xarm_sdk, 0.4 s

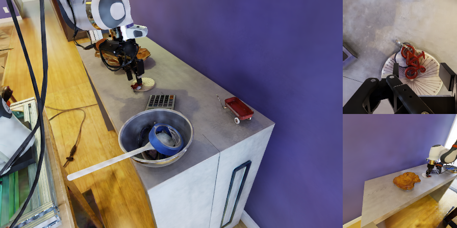R 437 172 36, 1 -9 -100, -23 97 -9, 60. Camera 191 -528 439, 39 67 -64, 84 -55 -6
arm.set_servo_cartesian([437.4, 171.6, 36.3, -174.9, -0.7, -166.9])
arm.set_gripper_position(582)

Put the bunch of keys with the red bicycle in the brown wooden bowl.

arm.set_servo_cartesian([441.7, 168.6, 22.6, -174.3, -0.5, -166.9])
arm.set_gripper_position(584)
